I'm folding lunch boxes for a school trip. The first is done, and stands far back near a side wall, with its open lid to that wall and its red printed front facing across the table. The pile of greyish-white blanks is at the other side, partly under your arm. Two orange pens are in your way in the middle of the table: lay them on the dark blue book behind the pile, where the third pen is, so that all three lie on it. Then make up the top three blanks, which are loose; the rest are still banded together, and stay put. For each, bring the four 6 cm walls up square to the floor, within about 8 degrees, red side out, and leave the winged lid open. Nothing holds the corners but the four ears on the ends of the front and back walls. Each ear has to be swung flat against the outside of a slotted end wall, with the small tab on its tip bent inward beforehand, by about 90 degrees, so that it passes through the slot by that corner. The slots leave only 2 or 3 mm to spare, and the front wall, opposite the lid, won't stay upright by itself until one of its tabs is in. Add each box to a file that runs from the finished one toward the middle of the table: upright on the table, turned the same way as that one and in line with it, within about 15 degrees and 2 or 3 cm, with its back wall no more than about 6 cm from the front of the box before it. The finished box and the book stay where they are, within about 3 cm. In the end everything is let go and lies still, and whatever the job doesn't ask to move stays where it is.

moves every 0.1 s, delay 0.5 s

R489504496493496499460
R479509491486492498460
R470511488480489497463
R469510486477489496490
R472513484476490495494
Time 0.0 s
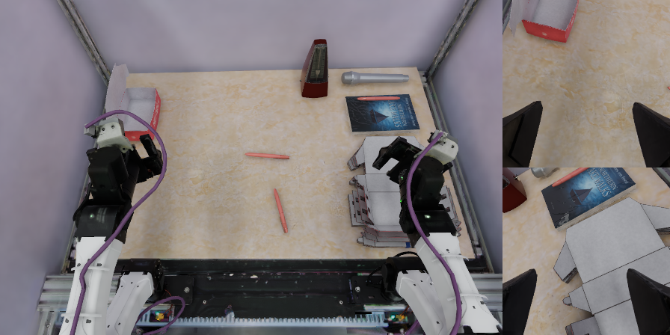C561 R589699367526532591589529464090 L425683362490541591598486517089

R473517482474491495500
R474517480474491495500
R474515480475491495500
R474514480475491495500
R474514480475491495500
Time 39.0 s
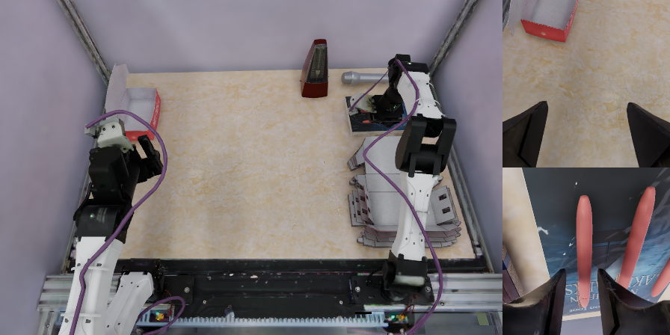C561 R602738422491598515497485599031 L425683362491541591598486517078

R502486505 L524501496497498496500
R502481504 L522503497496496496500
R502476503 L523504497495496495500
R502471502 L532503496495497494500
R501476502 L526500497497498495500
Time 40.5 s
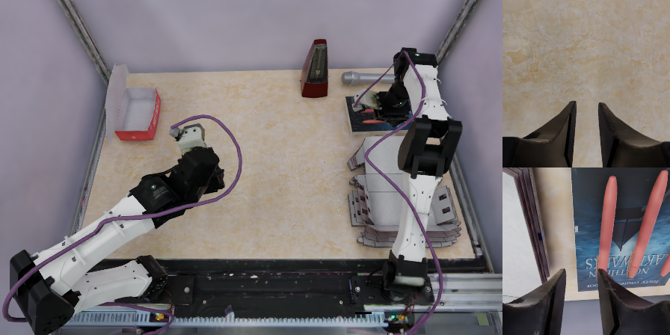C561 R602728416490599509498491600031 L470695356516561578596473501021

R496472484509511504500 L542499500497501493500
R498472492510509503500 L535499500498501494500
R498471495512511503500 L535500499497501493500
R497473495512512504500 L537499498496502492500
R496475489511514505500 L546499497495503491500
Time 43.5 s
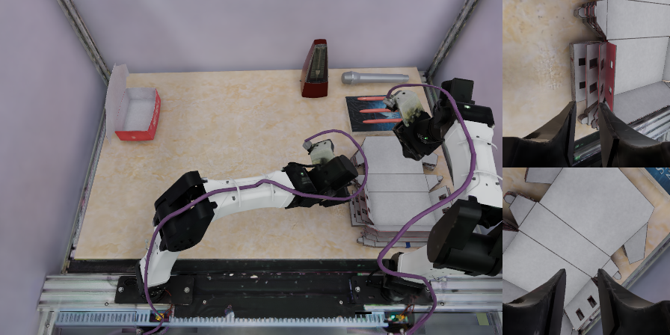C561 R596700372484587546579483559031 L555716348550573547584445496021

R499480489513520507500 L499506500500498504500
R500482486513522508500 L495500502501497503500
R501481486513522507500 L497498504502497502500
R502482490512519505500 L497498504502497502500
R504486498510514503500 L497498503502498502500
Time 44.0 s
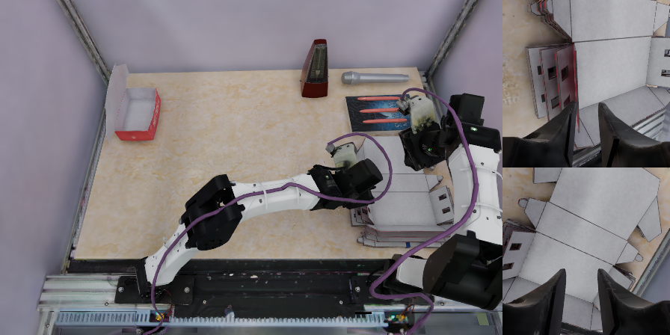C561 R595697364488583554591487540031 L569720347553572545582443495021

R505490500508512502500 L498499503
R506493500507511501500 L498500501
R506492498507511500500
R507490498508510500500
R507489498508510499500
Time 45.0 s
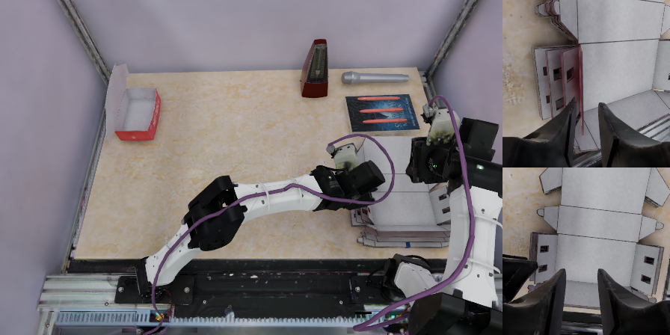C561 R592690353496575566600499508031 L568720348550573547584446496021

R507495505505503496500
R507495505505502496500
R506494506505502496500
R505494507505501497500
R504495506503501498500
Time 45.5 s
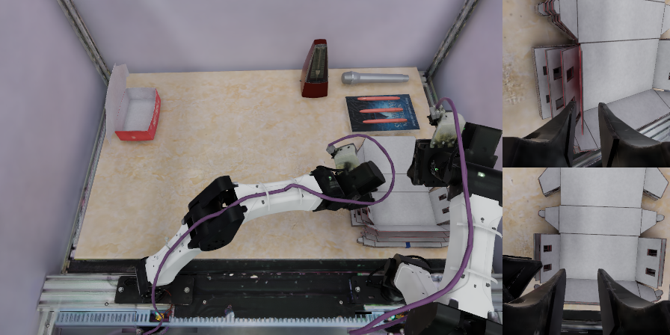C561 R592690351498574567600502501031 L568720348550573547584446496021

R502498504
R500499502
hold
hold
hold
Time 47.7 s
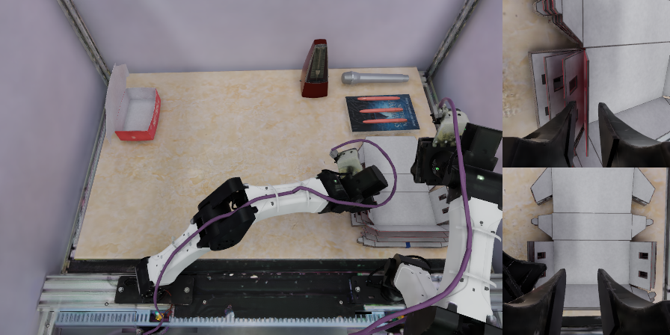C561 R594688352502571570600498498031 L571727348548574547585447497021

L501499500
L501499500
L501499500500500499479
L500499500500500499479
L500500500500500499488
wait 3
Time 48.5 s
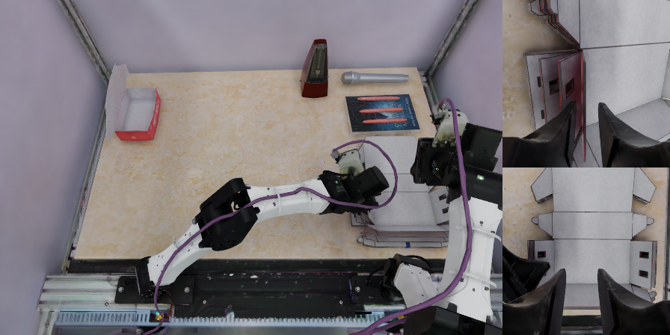C561 R594688352502571570600499498031 L572728348549574547584446497021

hold
hold
L499498500
L499498500
L499498500
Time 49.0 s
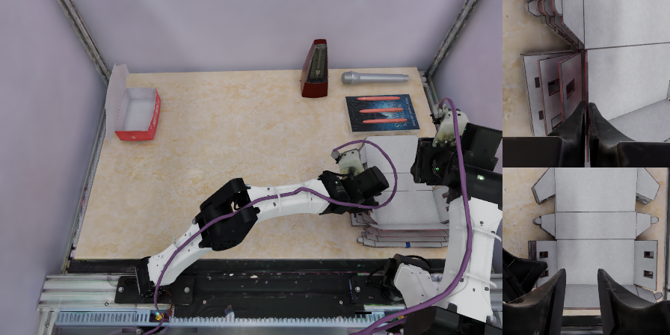C561 R594688352502571570600498498031 L573728348550573547583445497002

L499498500
L499498500
L499498500
L499498500
L499498500
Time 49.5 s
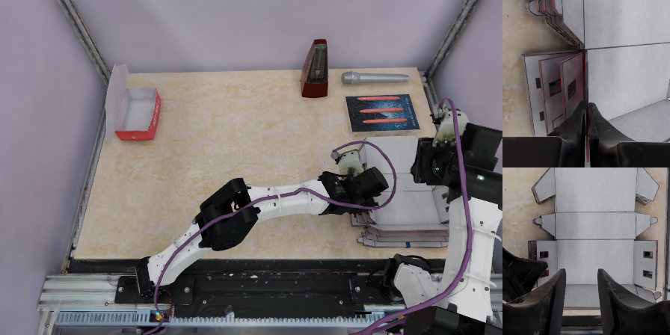C561 R594688352502571570600498498031 L573729348550573547583445497002

L499498500
L499498500
L499498500
R500500500500500500468 L498485500
R500500500500500500468 L496472500
R500500500500500500480 L493459500
L491447500
L483441502
L475440503502500496499
L470446503502500497499
R495504502501494500500 L461464508
R489507504501489500500 L457481514
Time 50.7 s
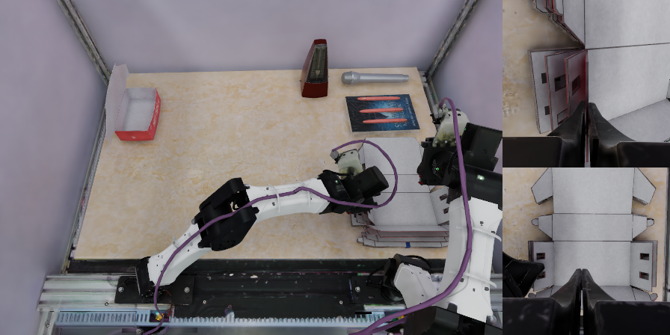C561 R594688352502571570600498498000 L571727348547575546585448498002

R485510505501484501500 L455494516
R482514506501481501500 L458496519
R482517506501480500500 L462491519503501497499
R481518506501479500500 L464488519504501496499
R480518507502478500500 L464487520505501496499
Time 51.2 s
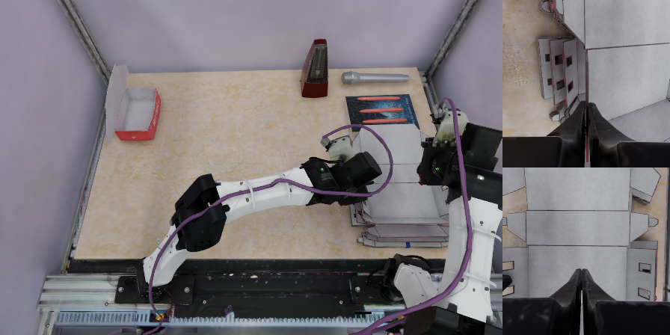C561 R594688352501571570600499499000 L561709346550574546584445498002

R480517507502478500500 L465487520505502495499
R480517506502478501500 L464491520505502496499
R484514505502483500500 L477491516504502496499
R484514504502483501500 L478491516504502496499
R483514504503482501500 L476492516504503497499
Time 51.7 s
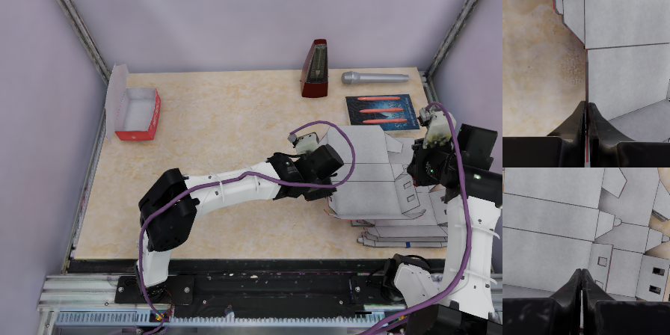C561 R588690354488570571598500518000 L541712351545577545587450500002

R481516504502479501500 L466495516504503498499
R484515503501483501500 L474493515504502498499
R483515502501483501500 L475492516505502497499
R482514502502482501500 L475493515504503497499
R480517502502480501500 L465497517504503498499
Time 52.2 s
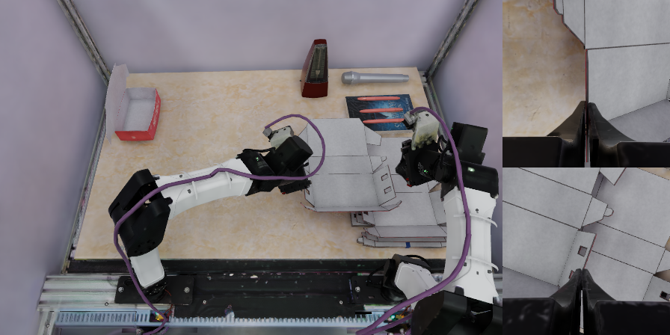C561 R583694356475570567594501535000 L528711355545576546586449500002

R484515501501484501500 L473495516504502498499
R483516501501483502500 L475496515504503498499
R482515501502481502500 L475498513504504498499
R480516501502480502500 L469503513503503498499
R478518501502478503500 L464509513504502499499
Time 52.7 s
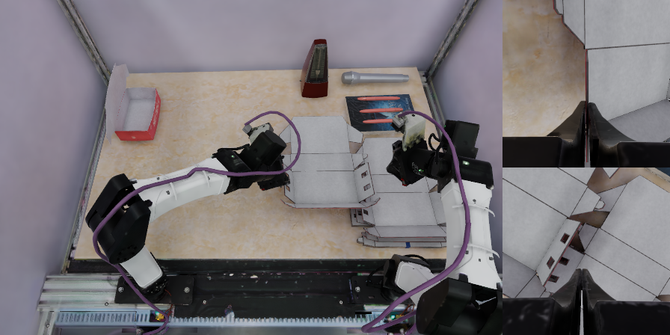C561 R579697358463569563586501551000 L515712358546576546586449500002

R476517501503476503500 L466512511504503498499
R478516500502478503500 L475511508505504497499
R476516500503476503500 L479516508504504497499
R474515501503474503500 L484519509505504497499
R471514502504471504500 L492522509505504497499
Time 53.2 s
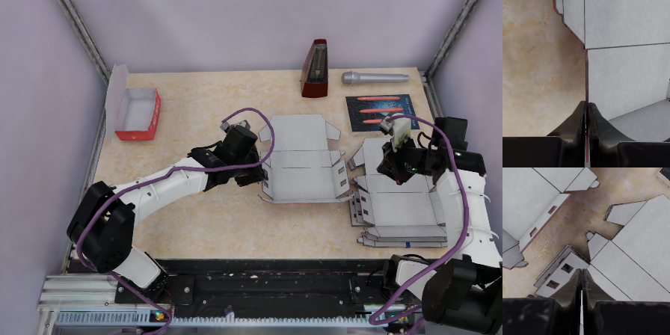C561 R573701360451568554574501567000 L499715363544577546586450502002

R470514503504470504500 L498524509506504497499
R470513502504470505500 L505520510506504497499
R470512500504470505500 L507521512505503497499
R472514498503472505500 L507521512504502498499
R474516496503474505500 L505520511503502498499
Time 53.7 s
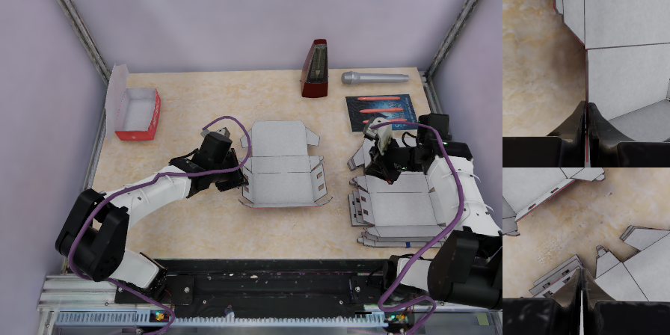C561 R566708362438568539555501584000 L486724363543578546587450503002

R477520494502477505500 L504513510503501498499
R479523494501480505500 L504507510503501498499
R483527493500485505500 L503505508
R486527494500489505500 L502505507
R489523494501493505500 L501505506
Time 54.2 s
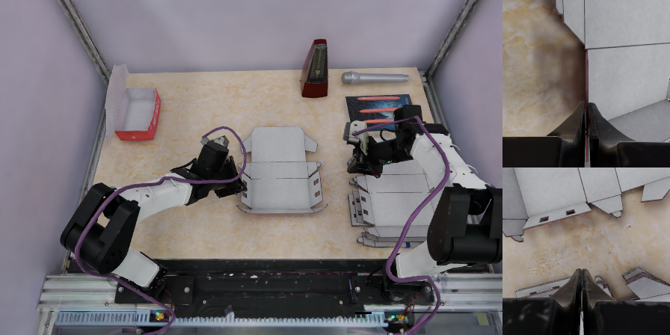C561 R557715366427566519524499597000 L486732363545576547586449500002

R491522492500495505500 L501506505
R492520489499496505500 L501505504
R493518489498497505500 L501503504
R493516489498498505500 L500502502
R493514488497498505500 L499502500
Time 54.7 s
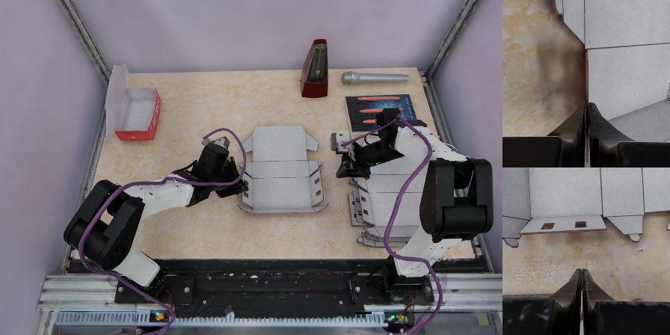C561 R552724367425566505505498600000 L487733364547574548585447498002

R493513487497498505500 L498502500
R493513487496498505500 L498502500
R493513486496498505500 L498502500
R494510486496498505500 L499502499
R494507485496498505500
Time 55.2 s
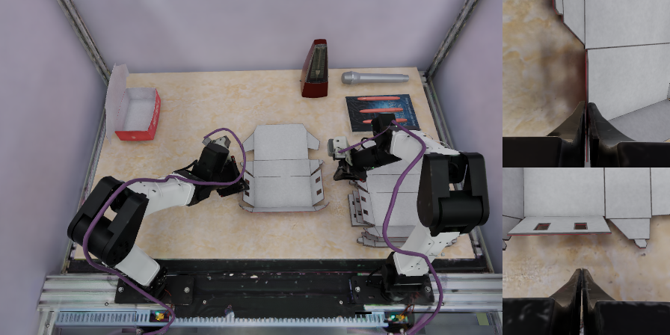C561 R551731368425566505503495600000 L487734365548573548584446497002

R494505485496498505500 L499501499
R494504485495498505500
R494504484495498505500 L499501499
R494504484495498505500
R495503486496498504500
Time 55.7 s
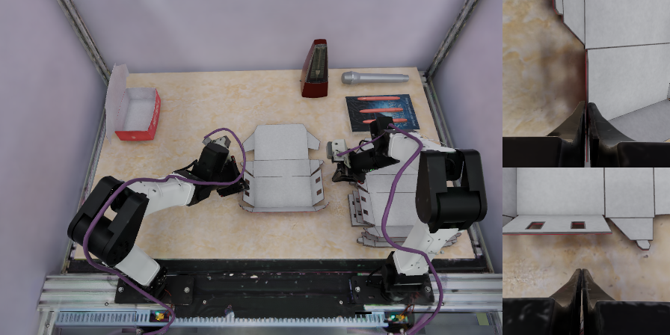C561 R551734369425565506503495600000 L487734365548573548584446497002

R497502490497499503500
R498500494
R500500496
R501500498
hold
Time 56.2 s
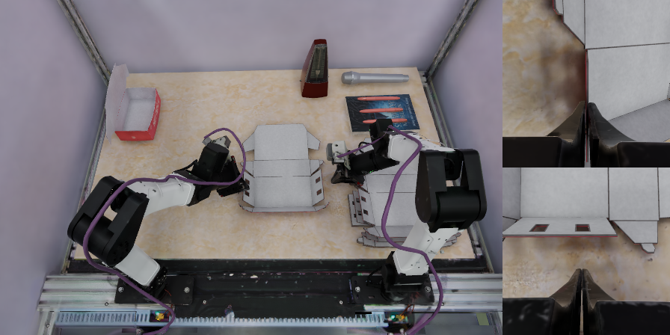C561 R550734368423564505502495600000 L487734365548573548584446497002

hold
hold
hold
hold
R495498499 L501501499500500505499
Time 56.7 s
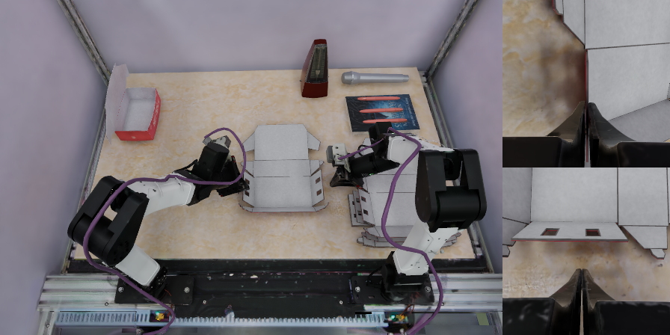C561 R549735365421562502501498600000 L487734365548573548584447497002

R489497497 L502500499500500509499
R483495495 L503499499500499512499
R480492496501502499500 L503499500500499514499
R483488501503503499500 L503500499500499514499
R488486506504503499500 L503500499500499514499
R491488509504503499500 L503500499500499514499
R492490509504503499500 L503500499500499514499
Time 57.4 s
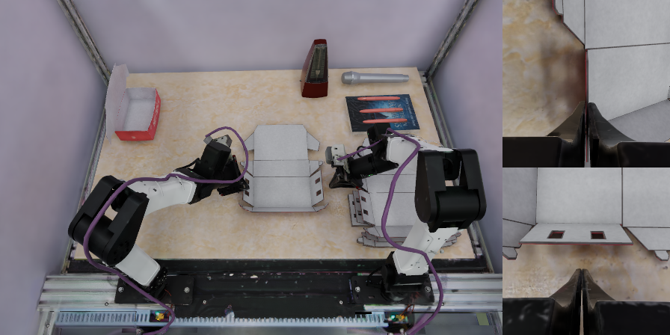C561 R549735364421562501501499600000 L487734365546575548586449497002

R490490509504502498500 L503500499500499514499
R489490509505502498500 L503500499500499514499
R492491509505502498500 L502501499500499510499
R492491509505502498500 L502501499500499510499
R493492509506502498500 L502501498500499510499
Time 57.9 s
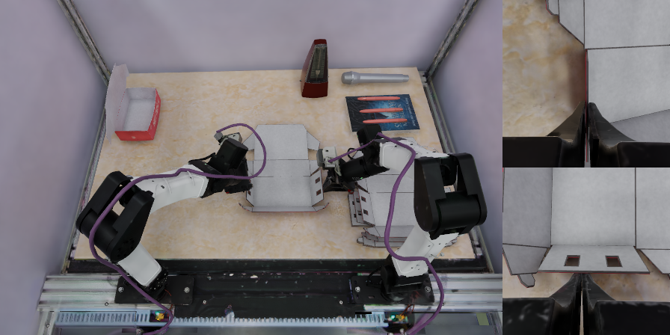C561 R543734361421561499500502600000 L489733366533581548593465497002

R494492509506502498500 L502501498500499508499
R493492509506501498500 L503501498500499509499
R493493509506502498500 L503501498500499510499
R495493510506501498500 L503501498500499508499
R497493510506502499500 L502501498500499505499
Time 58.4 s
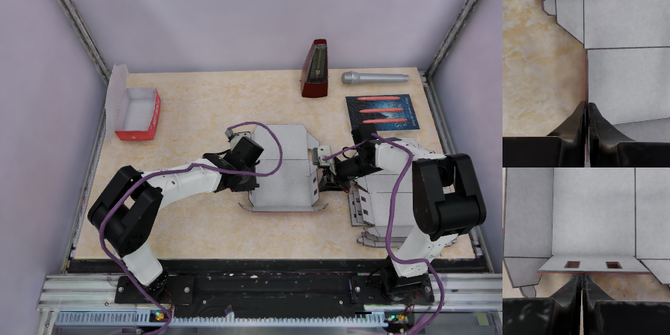C561 R539733361421561499501504600000 L490732366519585548598480496002

R498493510506502499500 L502501498
R498493510506502499500 L502501498
R499493509506501499500 L502501499
R499493508505501499500 L503501499
R500495506504501499500 L503501498
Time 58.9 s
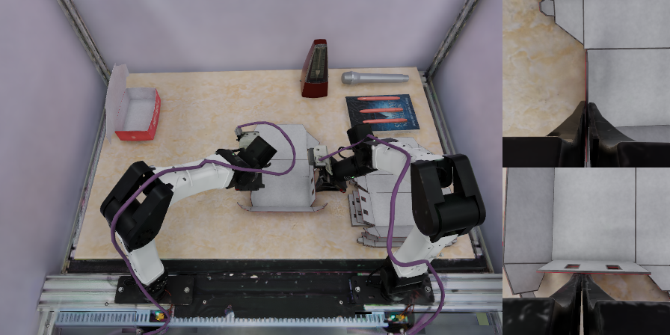C561 R537733360421561499501504600000 L491732366507587549600494496002

R500497504 L503501498
R500499502 L503501498
R500501501 L503501499
L503502499
L503501499
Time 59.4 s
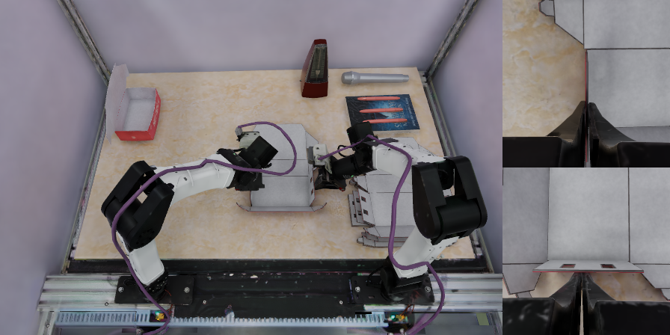C561 R536732362421562502502500600000 L491732366506587549600495496002

L503501499
L503501499
R506488496500500500530 L503501499
R512475493500500500530 L503501499
R512467488503500498525 L502501499
